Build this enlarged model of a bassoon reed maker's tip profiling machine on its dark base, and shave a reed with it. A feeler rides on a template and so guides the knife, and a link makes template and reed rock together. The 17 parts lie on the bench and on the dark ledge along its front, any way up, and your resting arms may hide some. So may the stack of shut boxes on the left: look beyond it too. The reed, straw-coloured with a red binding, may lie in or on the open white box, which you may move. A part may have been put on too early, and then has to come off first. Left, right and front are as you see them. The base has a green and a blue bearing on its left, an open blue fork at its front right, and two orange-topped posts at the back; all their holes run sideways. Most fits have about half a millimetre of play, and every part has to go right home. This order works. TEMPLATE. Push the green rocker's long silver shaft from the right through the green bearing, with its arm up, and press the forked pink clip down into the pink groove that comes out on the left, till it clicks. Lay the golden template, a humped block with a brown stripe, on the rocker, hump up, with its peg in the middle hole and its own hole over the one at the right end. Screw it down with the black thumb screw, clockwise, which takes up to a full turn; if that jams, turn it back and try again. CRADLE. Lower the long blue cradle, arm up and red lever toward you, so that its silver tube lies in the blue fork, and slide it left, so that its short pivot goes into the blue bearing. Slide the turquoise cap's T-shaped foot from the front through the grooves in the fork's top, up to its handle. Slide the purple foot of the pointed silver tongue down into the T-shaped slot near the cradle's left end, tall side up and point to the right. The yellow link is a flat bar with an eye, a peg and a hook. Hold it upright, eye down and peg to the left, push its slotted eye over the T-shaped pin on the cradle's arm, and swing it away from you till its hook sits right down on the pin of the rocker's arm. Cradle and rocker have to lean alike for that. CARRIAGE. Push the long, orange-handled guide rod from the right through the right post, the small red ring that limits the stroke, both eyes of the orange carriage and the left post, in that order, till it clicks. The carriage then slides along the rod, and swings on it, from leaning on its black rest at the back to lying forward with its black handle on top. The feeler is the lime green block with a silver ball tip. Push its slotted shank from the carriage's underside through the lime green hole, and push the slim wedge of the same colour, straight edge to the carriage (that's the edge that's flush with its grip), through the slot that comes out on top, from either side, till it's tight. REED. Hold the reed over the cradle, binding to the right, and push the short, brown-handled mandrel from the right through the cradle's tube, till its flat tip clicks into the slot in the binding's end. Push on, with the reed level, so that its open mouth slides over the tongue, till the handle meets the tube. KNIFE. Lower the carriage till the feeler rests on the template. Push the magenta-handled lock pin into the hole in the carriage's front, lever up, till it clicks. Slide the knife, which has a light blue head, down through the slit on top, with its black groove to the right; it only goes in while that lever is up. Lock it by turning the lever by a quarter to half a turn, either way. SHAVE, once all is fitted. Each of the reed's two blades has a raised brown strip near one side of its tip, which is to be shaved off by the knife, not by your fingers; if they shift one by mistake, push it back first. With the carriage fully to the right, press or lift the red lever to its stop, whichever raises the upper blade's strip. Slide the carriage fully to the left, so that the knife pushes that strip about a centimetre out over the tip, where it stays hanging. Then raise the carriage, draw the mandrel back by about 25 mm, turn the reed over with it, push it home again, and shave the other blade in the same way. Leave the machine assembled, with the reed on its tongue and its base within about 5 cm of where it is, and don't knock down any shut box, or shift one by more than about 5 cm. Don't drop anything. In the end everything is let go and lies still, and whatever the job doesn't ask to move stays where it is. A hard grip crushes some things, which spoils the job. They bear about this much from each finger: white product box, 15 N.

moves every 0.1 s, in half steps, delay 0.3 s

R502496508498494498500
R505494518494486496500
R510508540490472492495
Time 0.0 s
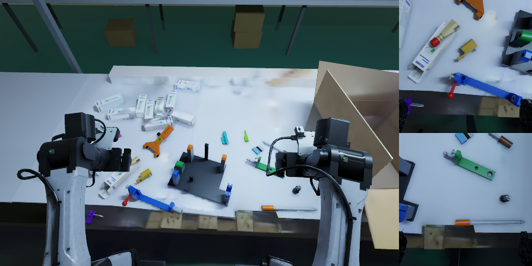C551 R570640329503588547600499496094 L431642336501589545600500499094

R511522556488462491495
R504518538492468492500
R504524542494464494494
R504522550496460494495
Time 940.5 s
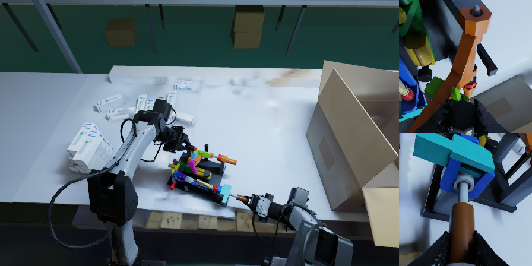C551 R541698326423538551533455583021 L487670368558580512533463587020

R498496504539500484490
R498494504527500489490
R498496504520500493490
R498496504512500495490
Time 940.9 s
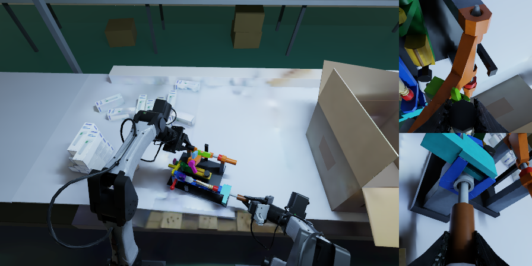C551 R541698326425533558528437572021 L487670368558580512533463587020

R498496502510500498490
R498496502508500498490
R498496502508500498490
R498496502508500498490
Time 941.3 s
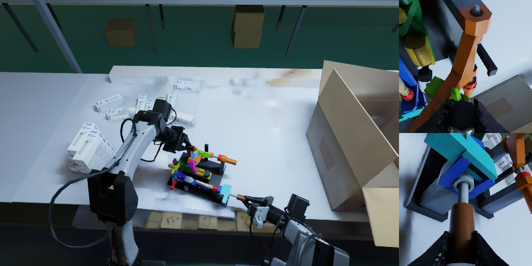C551 R541697326426531560526432568021 L487670368558580512533463587020

R498496502506500498490
R498496502506500498490
R498496502506500498490
R498496502506500498490
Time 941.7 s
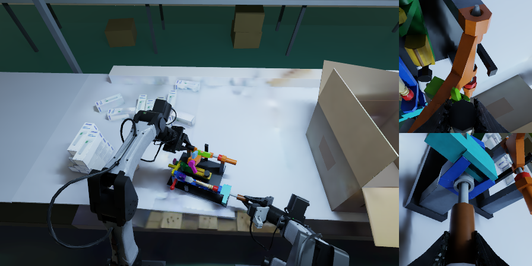C551 R541697327426531560526431567021 L487670368558580512533463587020

R498496502506500498490
R498496502506500498490
R498496502
R498496502
R498496502504500498526
R498496502504500498526
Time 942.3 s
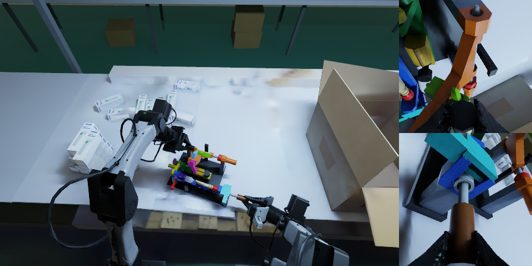C551 R541697327426530560526431567021 L487670368558580512533463587020

R498496502504500500521
R494482502510496504500
R494478504512494503500
R494480502510494504500
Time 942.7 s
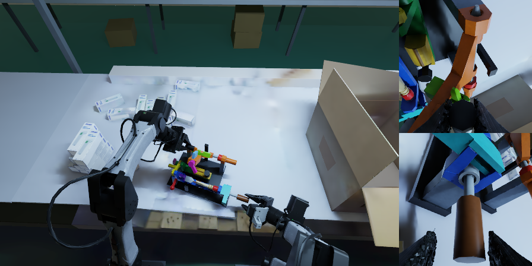C551 R542700326428534561526432568045 L487670368558580512533463587020

R492482500500494506500
R492484498492494510500
R494486498477494515500
R498488500467494518500
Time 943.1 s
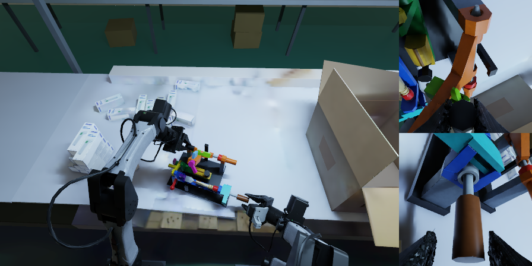C551 R542699327429533562526431567045 L487670368558580512533463587020

R496492498457496522500
R492502490447496525500
R489504485443498525500
R493504484441498525500
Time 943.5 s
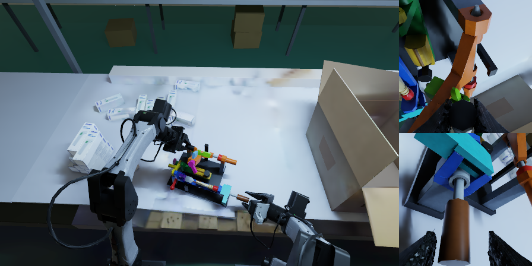C551 R542697328426535558528437573045 L487670368558580512533463587020

R493506484439498523500
R495508484439498523500
R493508482439498521500
R493506480439498521500
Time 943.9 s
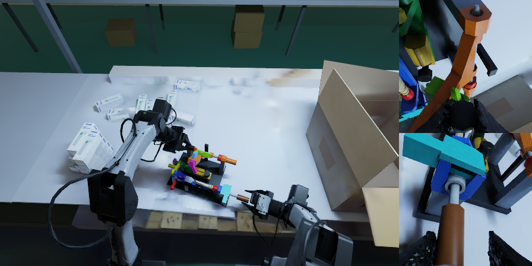C551 R542697328422538549533460585045 L487670368558580512533463587020

R493504480437498521500
R493502480437498521500
R493500478435498523500
R493500476433498523500
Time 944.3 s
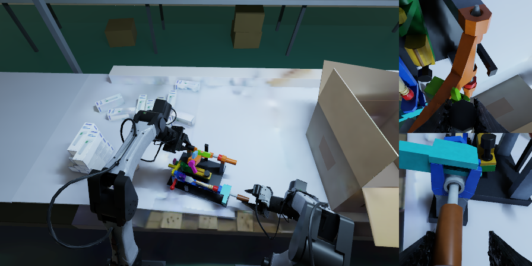C551 R541698328417541539536485592045 L487670368558580512533463587020

R493498476431498523500
R493496476431498523500
R493494476431498525500
R493492476431498525500
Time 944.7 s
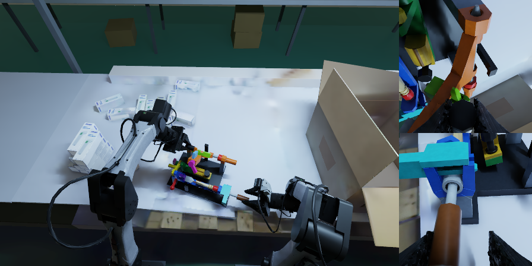C551 R541699328413541528536512593045 L487670368558580512533463587020

R491492474431498525500
R493488476431498525500
R493486476433498525500
R493486478433498523500
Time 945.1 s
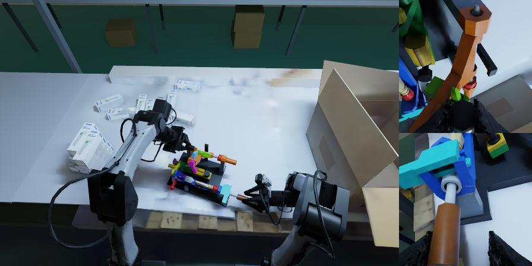C551 R541700328409538518533538586045 L487670368558580512533463587020

R493484476441496521500
R493484478447496519500
R495484478459496516500
R495484480467496512500
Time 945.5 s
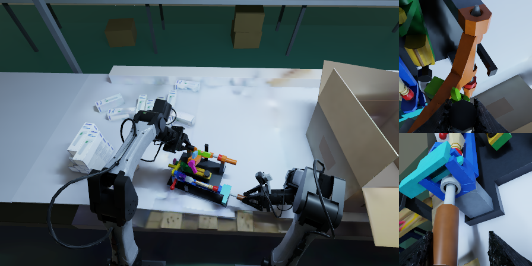C551 R541700327406533510529561574045 L487670368558580512533463587020

R495486482474494509500
R497486484478494507500
R497488484480494507500
R497490484480496507500
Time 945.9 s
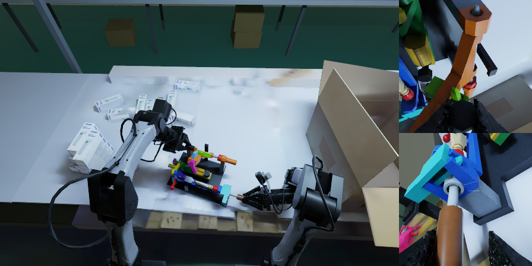C551 R540700326405530507526570567045 L487670368558580512533463587020

R497490484482496507500
R497490486484496507500
R498490490490498504500
R500490494494500502500
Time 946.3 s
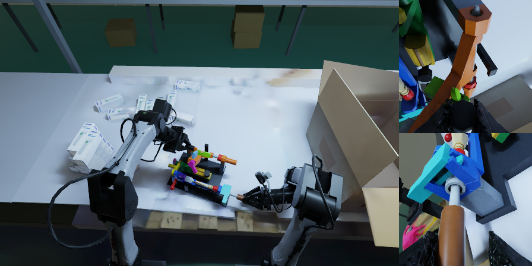C551 R540700326404529505525573564045 L487670368558580512533463587020

R500494496
R500496498
hold
hold
